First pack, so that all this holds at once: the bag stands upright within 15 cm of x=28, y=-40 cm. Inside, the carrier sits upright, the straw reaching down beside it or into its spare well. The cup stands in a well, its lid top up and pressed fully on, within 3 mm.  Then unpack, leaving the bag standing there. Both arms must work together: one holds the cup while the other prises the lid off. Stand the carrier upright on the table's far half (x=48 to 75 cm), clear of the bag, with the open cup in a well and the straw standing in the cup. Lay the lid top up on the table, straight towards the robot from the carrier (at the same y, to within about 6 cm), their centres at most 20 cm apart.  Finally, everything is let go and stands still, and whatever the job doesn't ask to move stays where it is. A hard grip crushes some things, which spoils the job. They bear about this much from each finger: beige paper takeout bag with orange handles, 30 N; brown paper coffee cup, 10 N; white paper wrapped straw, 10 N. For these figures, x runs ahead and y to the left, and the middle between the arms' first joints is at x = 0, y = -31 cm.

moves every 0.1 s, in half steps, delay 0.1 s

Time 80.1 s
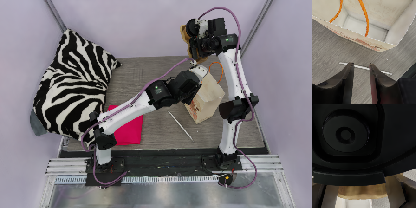C560 R548661415471567568592500540063 L534662353554558560573502432024

R516430488518496508524 L527482506505498493500
R516436488517496507524 L528482504505498493500
R510438491517498507524 L522480504505498493500
R505442493517498507524 L514480501503498494500
R500446494517498507524 L507480499503498494500
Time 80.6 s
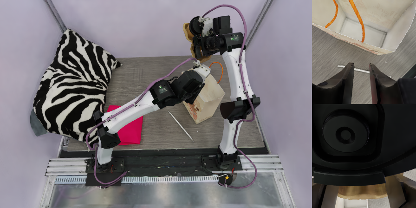C560 R551658413470567568591500541063 L537663354555558560573502431024

R500450497517498507524 L506478497503498494500
R500450497517498507524 L506482497504498496500
R500450497517498507524 L506482497504498496500
R500452497515500505524 L504484499504498496500
R500454500515500505524 L503490500
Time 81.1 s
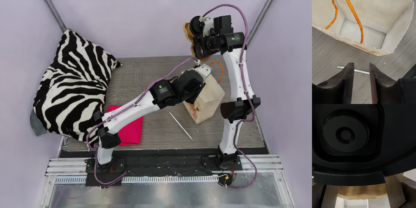C560 R551657413468566568591500542063 L538661354556557561573502431024

R499464501514500504524 L500496503
R497476506510500502524 L501496504
R498490507504500502524 L501496501
R500506506499500501524 L503498500
R500514506496500498524
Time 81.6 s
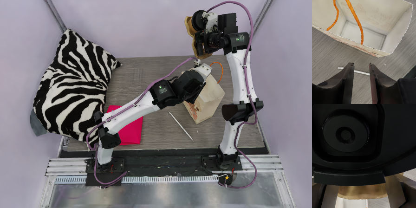C560 R551649412467559574591499542063 L538660354555556562573503432024

R500520506494502500524
R500520506494502500524
R500520506494502500524
R500520506494502500524
R500520506496500498524
R500518506496500498524
R500512506496500498524
R500502503499502499524
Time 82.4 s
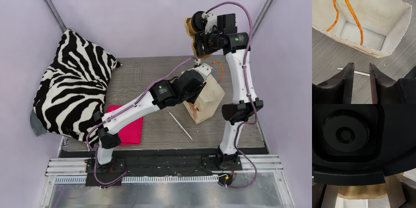C560 R550651413467560572591499542063 L538660354556555562573502432024

R500496500500502500524
R502494493500500500524
R502490490500500500524
R502492490500500500524
R500492492500500500524
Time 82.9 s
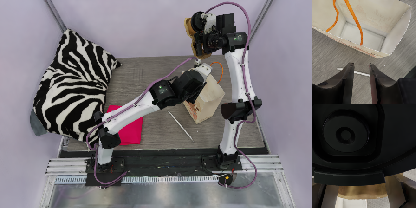C560 R550652414467561572591499542063 L539660354556555562573502432024

R500496494500500500524
R500496494500500500524
R500496497500500500524
R500494497501500499524
R500494497503500500524
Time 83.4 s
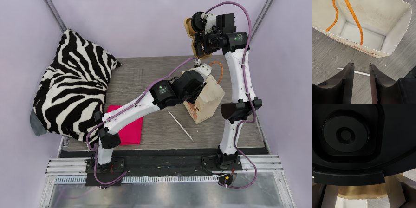C560 R551651413467561572591499542063 L538660354555556562573502432024

R500500500500500500524
R500502500500500500524
R500498500501500501524
R500498500501500501523
R500498500501500501524 L515510516
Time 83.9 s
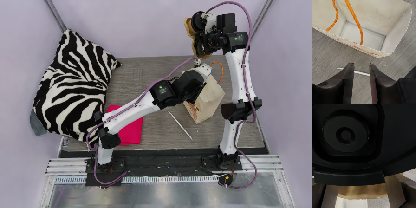C560 R551652413467561572591499542063 L538660354555556562573502432024

R499494501503500500524 L528520531500498500500
R499490501504500502524 L534524537
R499488501504500502524 L535524541
R500490500504500502523 L528512537
R500494500503500500524 L519496536503500494500
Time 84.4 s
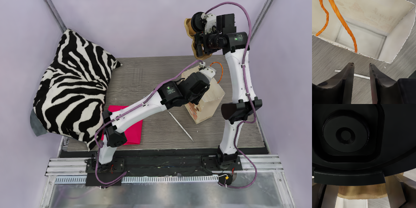C560 R551652413467561572591499542063 L543668357553558561574504432024

R499498501500500500524 L518486535503500492500
R499502501500500500524 L516488529505500493500
R499504501500500500523 L516492526503502494500
R499506501497500500523 L512492522
R499506501497500500523 L513492523
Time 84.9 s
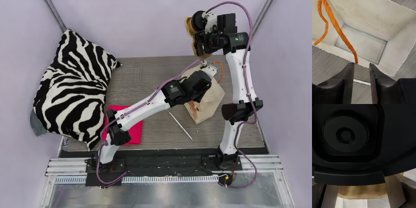C560 R551651413467560573591499542063 L546669360553557562574503433024

R500502500499500499523 L511492525
R500506500497500500523 L510490523
R500512500496500498523 L509490522
R500512500496500498523 L505488517503502497494
R500512500496500498523 L503484516503502497494
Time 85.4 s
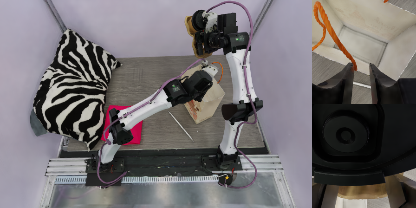C560 R551650413467559574591499542063 L548671362553558562575503433023

R501512501496500498523 L502484514503502497488
R501510501497500500523 L501486513503502497490
R500508503497500500523 L498490513501502499491
R500506503499500499523 L498492510501502499494
R500506503499500499523 L501494507501502499495
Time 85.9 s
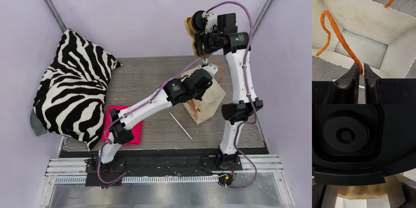C560 R551650413467560573591499542063 L548669363554556562575502433006

R500504503500500500523 L501498501500502500495
R501500501500500500523
R500498500500500500523
R500498500500500500523 L499500499500500500504
R500498500500500500523
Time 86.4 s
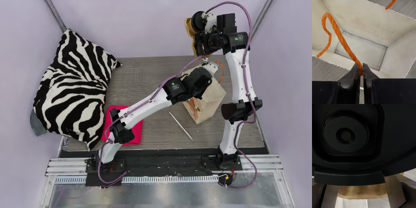C560 R551651413467561572591499542063 L549669364555556562574502433004

R500498500500500500523
R500500500500500500523
R500500500500500500523
R500500500500500500523
R500500500500500500523
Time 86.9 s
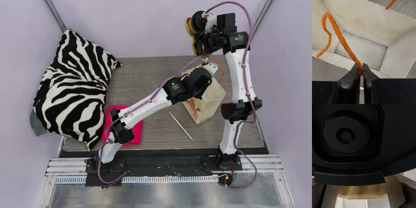C560 R551651413467561572591499542063 L549669364555556562574502433004

R500500500500500500523 L494500497506500486500
R500500500500500500523 L492498497514500471500
R500500500500500500523 L486494494519500458500
R500500500500500500523 L490494495521500452500
R500500500500500500523 L506492503523500447500
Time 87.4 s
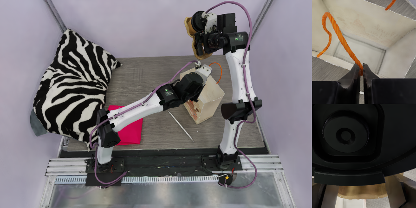C560 R551651413467561572591499542063 L545669362561545565574497433004

R500500500500500500523 L510494505524500446500
R500500500500500500523 L506498503523500447500
R500500500500500500523 L500500503523500447500
R500500500500500500523 L494502500521500449500
R499500499500500500523 L492502500521500449500
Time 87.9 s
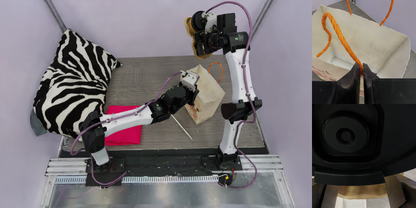C560 R551651413467561572591499542063 L545667362570512570571484431004

R500500500500500500523 L490504498520500450500
R500500500500500500523 L490506498518500449500
R494508470492500497523 L490508498518500449500
R487514441483500493523 L493508498518500449500
R488514438482500492523 L494508500513500461500
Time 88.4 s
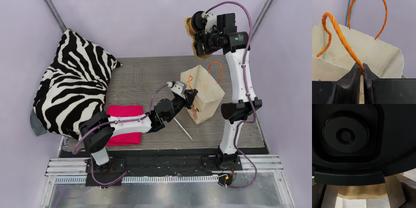C560 R551652413468562572591499542063 L543667362569479570564473428004

R484510417479500492523 L496508501507502475500
R485500403479502492523 L499508501501502489500
R493492412483504493523 L501510501497502494500
R498492402482504492523 L501510501
R504496397481504491523 L503512500
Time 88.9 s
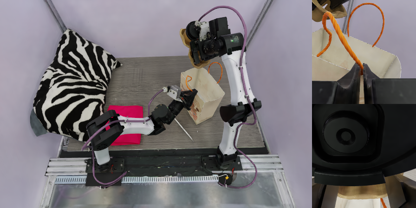C560 R547656401471572562590500543063 L542666362565467568561469427004

R507502413482504492523 L503512500
R519500408483504493523 L504512499
R530496405486504494523 L504512499
R531496418488504495523 L504512499
R534490413490502495523 L504512499
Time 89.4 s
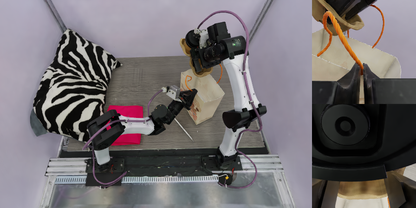C560 R548658388475580554591500542063 L542666362564465568560467427004

R534490418492502497523 L504510499
R532500422489500497523 L503510500
R532498428490502495523 L503510500
R530498438492502497523 L503510500
R527502443490500495523 L503510500
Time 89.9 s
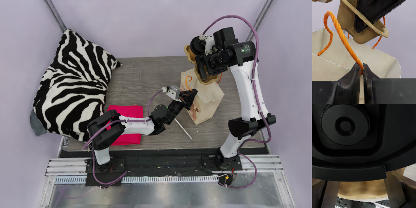C560 R552656376477583551591500541063 L542666362565466568559467427004

R525502450492500497523 L503510500
R522502456493498495523 L501508501
R520502460494498497523 L501508501
R519502461496498496523 L501508501
R520504466496498496523 L501508501
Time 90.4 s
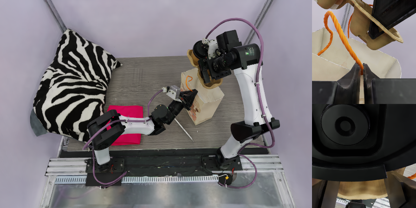C560 R555657370478585548591501540063 L543667362565466568559467426004

R520508468494498497523 L500508503
R518510473494498497523 L500506503
R515508478494498497523 L500506503
R511504479497496497523 L500506503
R508500482499496499523 L500506503
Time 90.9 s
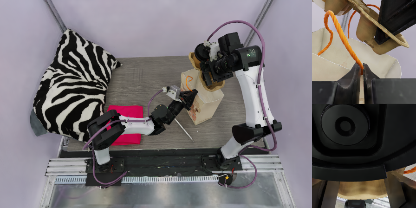C560 R557658368480586546592500540063 L543667362565466568559467426004

R508500482499496499523 L499506501
R508500482499498499523 L500506500
R508500482499498499523 L500506503
R507498483499498499523 L500506503
R503498489500498500523 L500506500
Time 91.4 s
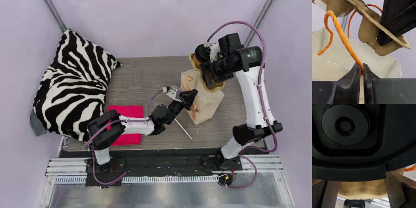C560 R558658367480587546591500541063 L543667362565466568559467426004

R500500494500498500523 L499506501
R499502499499498501523 L500504500
R499502501499500501523
R499502501499500501523
R497502503500500500523
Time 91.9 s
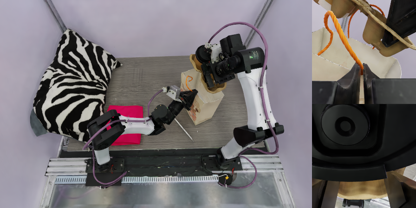C560 R558658365480587546591500541063 L543667362565466568559467426004

R497502503500500500523
R497502503500500500523
R497502503500500500523
R497502503500500500523
R498502504500500500523
R500502503500500500523
R501524499490502495523
R502548493479502492523
R503568494474502489523
R506576497471504486523
R506580500471502486523
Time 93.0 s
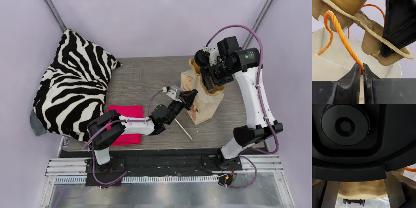C560 R559664364482591538591501541063 L543667362565466568559467426004

R504580504474502486523
R504580507479502489523
R504578510486502491523
R504576513495502494523
R503572516500502494523
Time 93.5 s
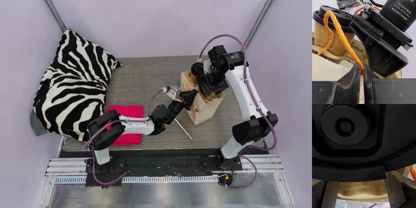C560 R559680362488597520591503541063 L543667362565466568559467426004

R502574517506502497523
R503572519513502499523
R502548517516502499523
R502550520516502499523
R502554523516502499523
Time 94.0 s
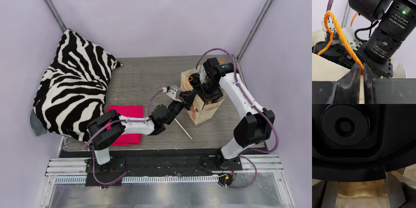C560 R560697361489598516591504541063 L543667362565466568559467426004

R505550517513502499523
R505558517510502499523
R503560521513502499523
R503550519513502499523
R503558516511502498523
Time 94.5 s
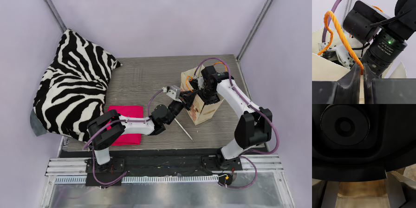C560 R559711362489598517591503541063 L543667362565466568559467426004

R505556520513502499523
R505550517510502499523
R506550516509502498523
R505544517509502498523
R506548513506502497523
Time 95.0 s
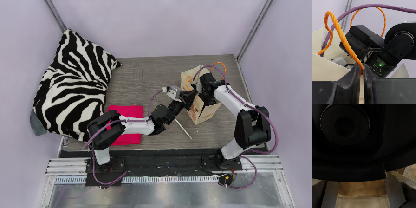C560 R559721362488597520591503541063 L543667362565466568559467426004

R508546509502502496523
R508540509502502496523
R508534506499500496523
R508530506502500496523
R508528506499500496523
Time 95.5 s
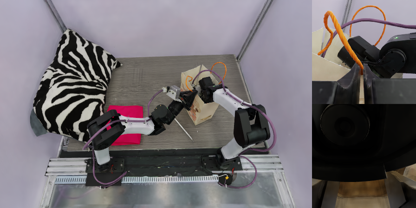C560 R559728363488597522591503541063 L543667362565466568559467426004

R510524505502500496523
R510524505499500496523
R510524505502502496523
R510520505499500496523
R510516505499502496523
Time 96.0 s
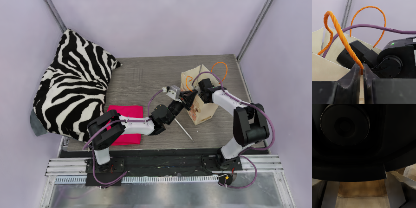C560 R559731363487597522591503541063 L543667362565466568559467426004

R510512505499502496523
R510510505499500496460
R510508505500500494460
R510508505500502494464
R510508502
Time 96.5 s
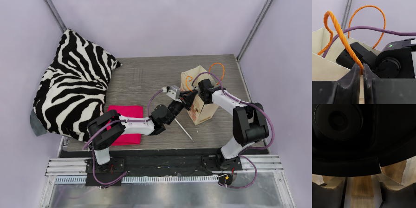C560 R559732363488597522591502541025 L543667362565466568559467426004

R507504502
R500500500500500500500
R500500500
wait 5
R499470499
R499440499
R499440499
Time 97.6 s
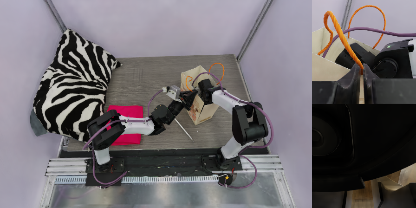C560 R560732364490597522591501540024 L543667362565466568559467426004

R497414503
R496400498
R495386494
R495378491501498501500
R495378486
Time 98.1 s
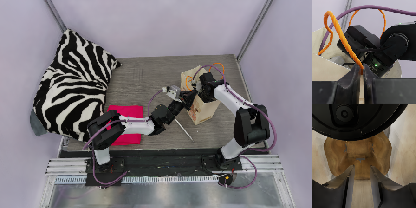C560 R560720366490597523591500541024 L543667362565466568559467426004

R496382477
R496384474494496500500
R496384471494496500500
R496386471494496500500
R497390470494496500500 L501498501497500508500
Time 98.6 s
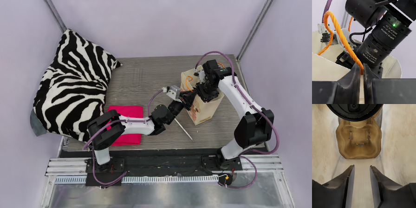C560 R560699367489596525591500541024 L543667362565466568559467426004

R496396469492496500500 L504496502494500514500
R496402469489496499500 L506494503490500522500
R499406466496496501500 L510492505487500528500
R503408462501496504500 L514490506487500530500
R506412459505496506500 L512490505487500530500
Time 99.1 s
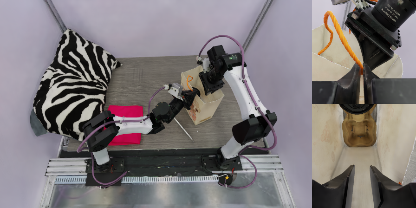C560 R560680368488595528591499541024 L543667362568476569562470428004

R505428463507498507500 L510490505490500522500
R506436465510498508500 L507490505492500521500
R510446464511498509500 L504488504493500517500
R510442464514498509500 L506488503493500517500
R509438465518498511500 L504488502494500514500
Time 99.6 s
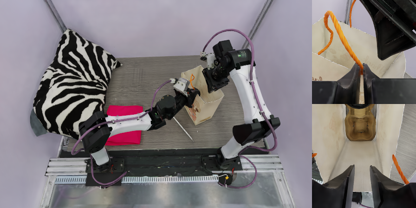C560 R561671365486594532591500542024 L544667362571492570566474430004

R504442469517498509500 L504488502497500511500
R503452473514496509500 L503488503497500508500
R501458477512496508500 L503488503498500507500
R501462477511498506500 L503488503498500507500
R501460477512498508500 L503486500498500507500
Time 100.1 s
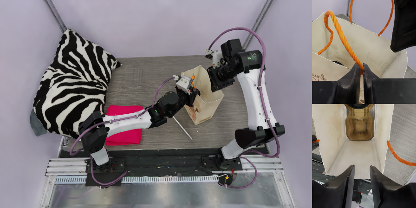C560 R563665362483591538591500542024 L545667362571499570568477431004

R500462479511498506500 L504486502497500511500
R498466480511498506500 L506488503495500515500
R497472481508498506500 L506488503495500512520
R495476483507498505500 L506488503498500507520
R497476484507498505500 L506484503503500500516
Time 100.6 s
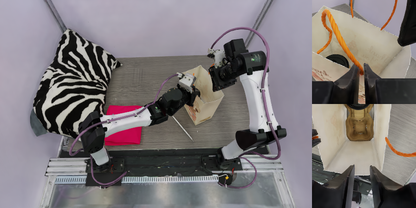C560 R563663362482590540591500542024 L545669362571511570570481431014

R497478484506498503500 L507470507506500492500
R498478486506498503500 L508468509506498492500
R498484489 L508468509506498492500
R497492494 L507470507506500492500
L505472509506500492500
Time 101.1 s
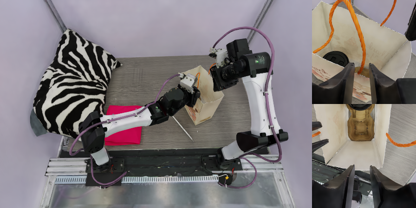C560 R563659360480588543591500542024 L545670362571513569570482431023

R500504503 L503472506506500492500
R498504504 L503472506505498490500
R498506504 L503472506505498490500
R498504504 L503474506505500490500
R498504504 L501474504503500492500
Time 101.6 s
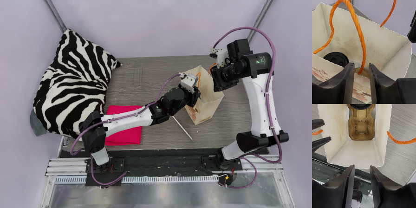C560 R563659359480588543591500542024 L545670362571513569570482431023

R500504506 L500474503503500492500
R500504506 L501474499503500492500
R501504504 L503476497503500492500
L504476496503502492500
L504476496503502492500
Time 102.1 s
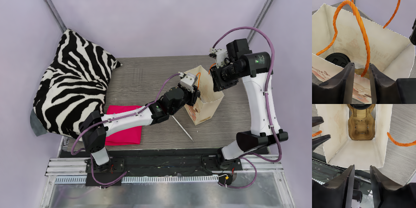C560 R563660360480588542591500542024 L545670363570512570571483432023

L506476495503502492500
L503480494503502494500
L502482496
L500486497
L499488499
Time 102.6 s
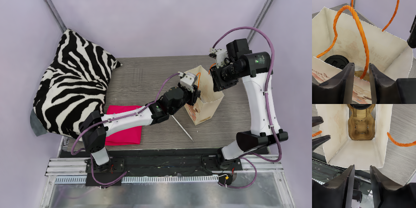C560 R563660360480588542591500542024 L545668363570510570571482432023

L500490497
L499492499
L499494499
L499496499
L499496499
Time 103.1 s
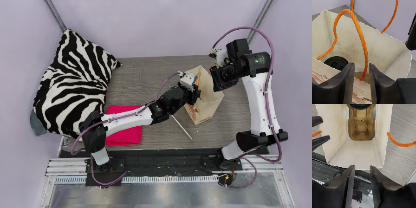C560 R563660360480588542591500543024 L545667364570509570571482432023

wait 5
L486498488
L476496476
L455496457
L441510438
L437526427497500506500
R475500482503498500500 L430532450494498511500
